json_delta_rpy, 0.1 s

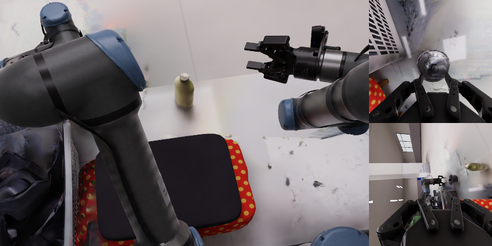R 490 -158 437, 48 85 -21, -10 -18 -98, 60. L 683 305 155, 0 0 -100, 98 -18 0, 61. Camera -125 100 1213, 50 -8 -86, -16 -99 0

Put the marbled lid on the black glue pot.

{"right": {"grip": 0.69}, "left": {"position": {"x": 0.0, "y": 0.0, "z": 4.8}, "grip": 0.69}}
